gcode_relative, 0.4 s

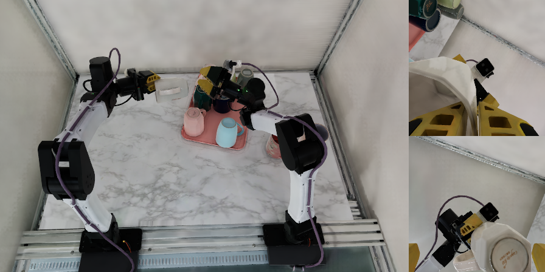R 471 -7 284, 37 90 21, 38 6 -92, 93. L 464 139 282, 44 -87 -22, 47 2 88, 7. Camera -152 13 967, 50 -3 -87, -3 -100 1

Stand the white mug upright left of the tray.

T1 G91 G1 X-10.1 Y2.8 Z7.8 A-13.0 B-6.9 C-0.2 S93.0
T2 G91 G1 X-9.0 Y71.3 Z-41.1 A19.4 B-5.2 C-3.1 S0.0
